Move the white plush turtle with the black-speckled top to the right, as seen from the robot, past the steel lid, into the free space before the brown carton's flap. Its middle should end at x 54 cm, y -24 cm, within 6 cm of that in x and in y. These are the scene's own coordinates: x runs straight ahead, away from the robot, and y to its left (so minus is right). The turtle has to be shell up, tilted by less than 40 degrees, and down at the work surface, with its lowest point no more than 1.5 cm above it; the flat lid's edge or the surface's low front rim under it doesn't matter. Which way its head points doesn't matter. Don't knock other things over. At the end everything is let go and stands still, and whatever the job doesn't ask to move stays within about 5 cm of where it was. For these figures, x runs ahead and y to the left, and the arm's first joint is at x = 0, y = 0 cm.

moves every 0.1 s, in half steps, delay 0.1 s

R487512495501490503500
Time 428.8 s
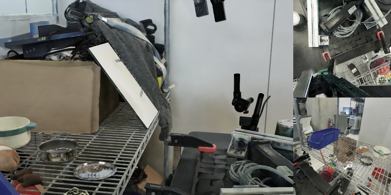C514 R532514429516595475448487415089e621410393

R471524490502480505500
R451544482504474506500
R437558475504470506500
R435564474504470506500
R431568472502470505500
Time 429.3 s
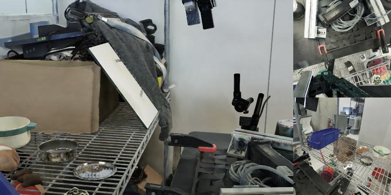C514 R525519427516596479459487410089e617409396

R427568472501470507500
R423568470501470507500
R437552475499478506500
R434550475499476506500
R429550477498474508500
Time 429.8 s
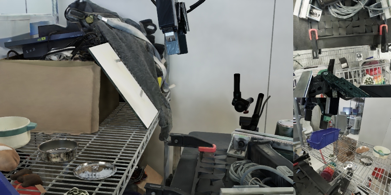C514 R515531423516597484476488404089e603406400

R419556474500470509500
R431546476499476506500
R429550475499474506500
R425554475499472506500
R420560473500468509500
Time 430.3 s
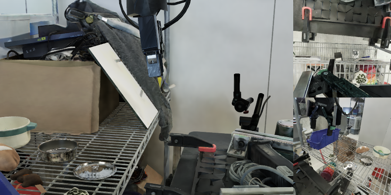C514 R504541419514598488493489401089e589406402

R431550476499474506500
R431554476499474506500
R427556476501472507500
R421562474500470509500
R433552477501474507500
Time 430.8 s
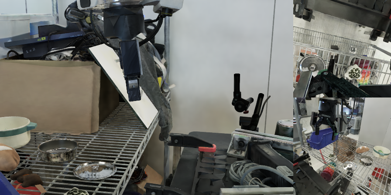C514 R493550415512599492511491401089e575409403

R433558477501474507500
R430560478501472507500
R426566478502468510500
R438556482503474508500
R438560484504472506500
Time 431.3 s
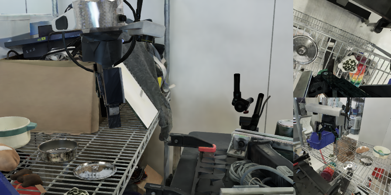C514 R483561411508599494527492404089e561414404

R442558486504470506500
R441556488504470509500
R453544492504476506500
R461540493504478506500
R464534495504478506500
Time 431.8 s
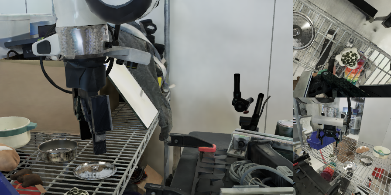C514 R475571408506600497541495409089e550420404

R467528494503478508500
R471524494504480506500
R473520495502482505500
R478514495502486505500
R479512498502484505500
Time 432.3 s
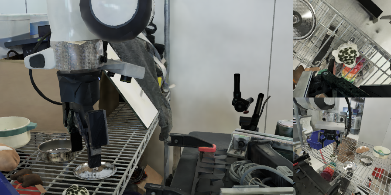C514 R472577407504600498550496414089e545423404

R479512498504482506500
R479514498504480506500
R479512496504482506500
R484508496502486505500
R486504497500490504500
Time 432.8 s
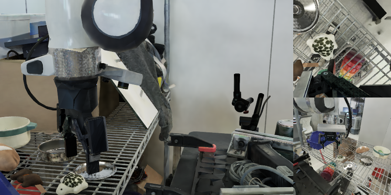C514 R470579407502600499558499418089e543425404

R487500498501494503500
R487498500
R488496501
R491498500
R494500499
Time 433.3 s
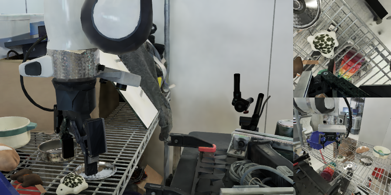C514 R469580407501600500560499420089e542426404

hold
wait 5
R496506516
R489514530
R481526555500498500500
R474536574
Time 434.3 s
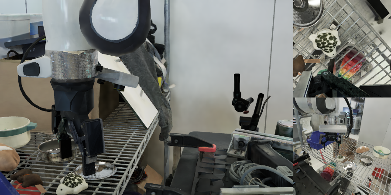C514 R468580408500600500561500420089e541427405

R475534566
R476540560
R478542547
R480542539
R485532530
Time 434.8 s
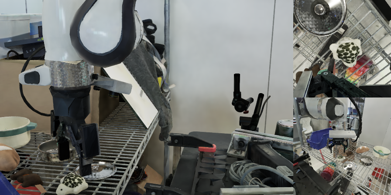C514 R464587419500600500561500421089e537432410

R489532521
R492528516
R494526512
R496524512500498500500
R496522512
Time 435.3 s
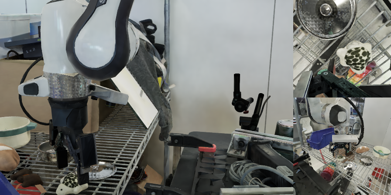C514 R463592422500600500561499421089e533437412

R496520512
R497520510
R498520508
R499514506
R499508506
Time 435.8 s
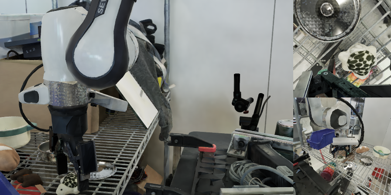C514 R462596422501600499562499421089e531439413

R499504506
R499500506
R501500507
R502500505
hold
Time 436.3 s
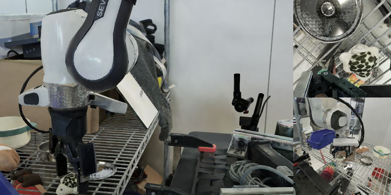C514 R462597423500600499562499421089e530440413

hold
hold
hold
R500500500502500501460
R500500500502500501460
R503500499500500500460
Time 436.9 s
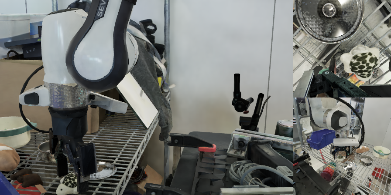C514 R462597423500600500562499421081e530440413

R503500499500500500460
R503500499500500500460
R503498499500500500460
R503498499500500500460
R503498499500500500460
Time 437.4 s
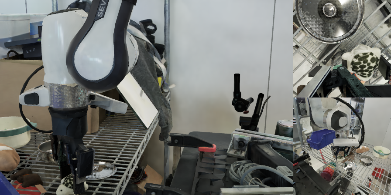C514 R462597423500600500562500421054e530440413

R503498499500500500460
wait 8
R500478500
R500460500
R504420506500504500490
R509386513501508498490
R524376550499516497490
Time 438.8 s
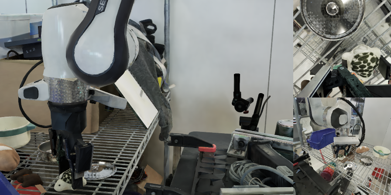C514 R461592424499600500562501421053e533437413

R535378581499522497490
R544414599497526496490
R548450600496526496490
R545480592496524496490
R532494561496516496490
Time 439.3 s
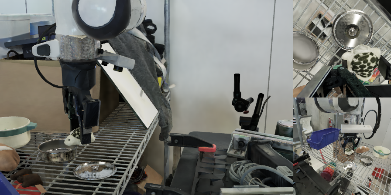C514 R465576440498600502552503415053e543427415

R526500558495516497490
R523500561495518497490
R525500575495520497490
R519500564495516497490
R517502569495516497490
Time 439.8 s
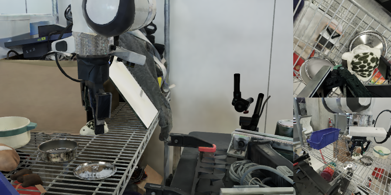C514 R471576454499600503542503409053e545427420

R513504572494518499490
R512504582494520499490
R506506568494516499490
R506510572495514497490
R507512575495516497490
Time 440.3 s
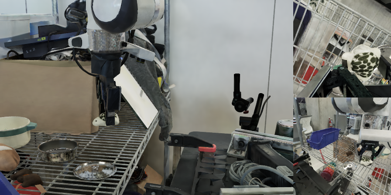C514 R476575468499600503533503406053e547427425

R507514584492518498490
R503514569492514498490
R502528571494514499490
R501540572494514499490
R500546570494514499490
